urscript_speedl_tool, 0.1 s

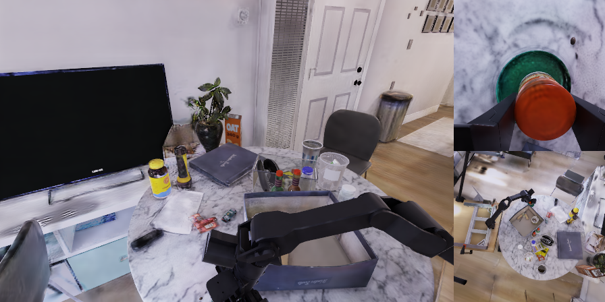R 4 554 308, -27 96 11, -51 -24 82, 38. Camera 599, -1 46 89, 100 1 0

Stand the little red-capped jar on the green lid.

speedl(in_tool([0.000, 0.000, 0.000, 0.00, 0.00, 0.00]), a=5)
rq_move(255)
